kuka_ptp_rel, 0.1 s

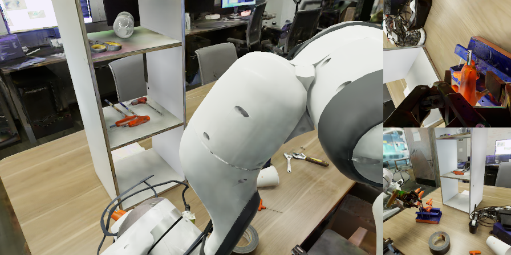R joints 48 23 -9 -131 -65 128 52, 476 184 184, 45 -62 -65, -43 48 -76, 44. Camera 61 432 836, 65 -54 -53, -63 -77 0

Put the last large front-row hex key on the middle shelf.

PTP_REL {A1 0.10, A2 -0.04, A3 -0.10, A4 -0.06, A5 -0.07, A6 0.05, A7 0.09}
GRIP(5.2)
